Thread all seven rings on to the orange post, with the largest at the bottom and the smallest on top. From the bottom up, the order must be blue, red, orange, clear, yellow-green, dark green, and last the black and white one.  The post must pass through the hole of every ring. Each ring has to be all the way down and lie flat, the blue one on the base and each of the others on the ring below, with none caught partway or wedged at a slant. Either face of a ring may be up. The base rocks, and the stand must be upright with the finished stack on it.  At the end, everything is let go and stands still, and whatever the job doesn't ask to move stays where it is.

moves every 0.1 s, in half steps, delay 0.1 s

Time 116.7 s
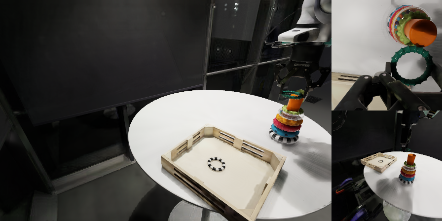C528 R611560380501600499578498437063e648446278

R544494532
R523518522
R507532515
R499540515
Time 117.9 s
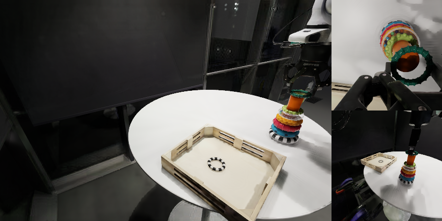C528 R619562384501600500579499438063e650446280

R497504507
R497502505
R497498503
R497496503
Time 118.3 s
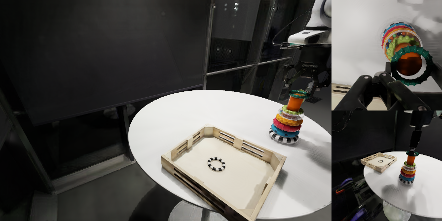C528 R619563385500600500579500438063e650447281

R496496501
hold
hold
hold
hold
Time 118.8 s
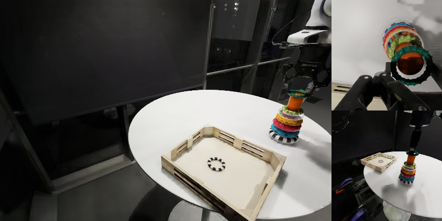C528 R619563385500600501579500439063e649447281

hold
R502508500
R500516500
R500522500
R500526502
R498520502
R498514502
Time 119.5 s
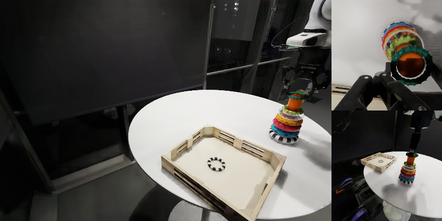C528 R619565385500600499579500438063e649447282

R498508502
R500504502
hold
R500514500
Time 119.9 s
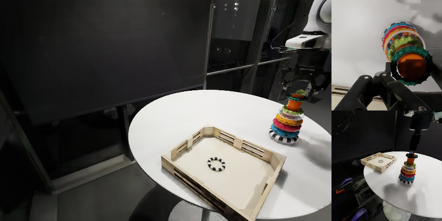C528 R619566385500600499579500438063e649447283

R500528500
R502546498
R501558496
R503554493
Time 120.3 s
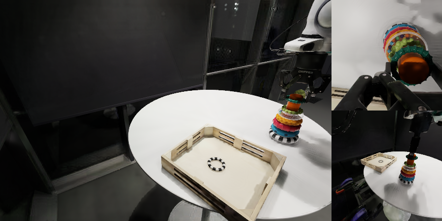C528 R619570386500600500579500438063e649448285

R503544493
R503526495
R503510495
R503502495502500500517
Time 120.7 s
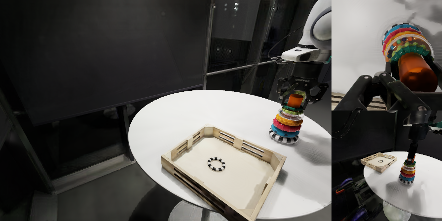C528 R619576385500600499579500438063e648449288

R503500495502500500517
R503500495502500500517
R505500493502500500509
R505500493
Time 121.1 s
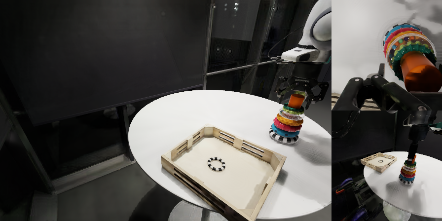C528 R619576386499600500579501438079e648449288

R505498493
R503496495
R503494495
R502494498
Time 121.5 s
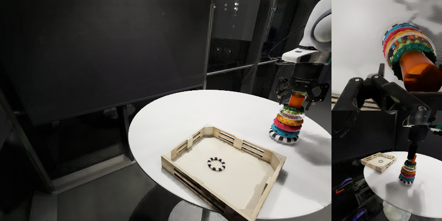C528 R619577385499600500579501438079e648449288

R502496498
hold
hold
hold
